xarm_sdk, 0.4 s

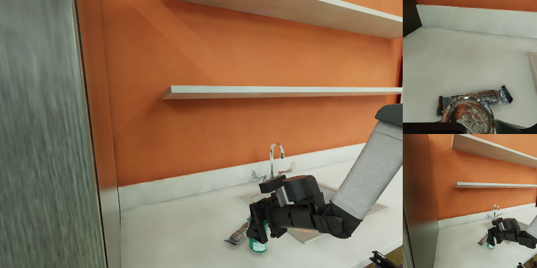R 342 100 59, 89 26 -38, 28 -96 0, 73. Camera -107 444 431, 92 -36 -13, -37 -93 -4
arm.set_servo_cartesian([341.9, 99.7, 58.8, -179.6, -67.8, 15.8])
arm.set_gripper_position(843)

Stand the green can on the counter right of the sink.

arm.set_servo_cartesian([342.5, 99.9, 58.4, -178.9, -67.9, 15.1])
arm.set_gripper_position(758)
